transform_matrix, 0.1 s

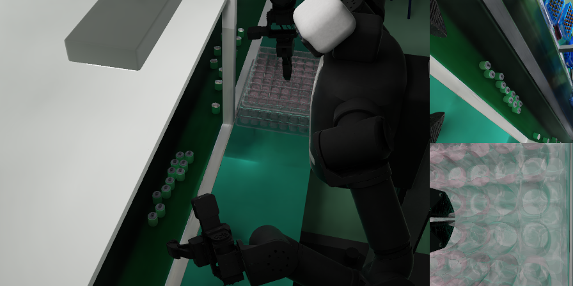R 206 -559 125, -16 -1 -99, 2 -100 1, 2. L 339 288 226, 49 -64 -59, -79 -61 0, 92. Camera 93 1069 1271, 17 -72 -67, -97 -23 0
right matrix: 0.986 0.019 -0.163 0.206 0.018 -1.000 -0.008 -0.559 -0.163 0.005 -0.987 0.125; gripper: 0.002
left matrix: 0.361 -0.792 0.492 0.339 -0.463 -0.610 -0.643 0.288 0.810 0.004 -0.587 0.226; gripper: 0.092

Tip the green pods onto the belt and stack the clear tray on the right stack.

right matrix: 0.984 0.009 -0.178 0.225 0.008 -1.000 -0.008 -0.571 -0.178 0.006 -0.984 0.105; gripper: 0.000
left matrix: 0.361 -0.792 0.492 0.339 -0.463 -0.610 -0.643 0.288 0.809 0.004 -0.588 0.226
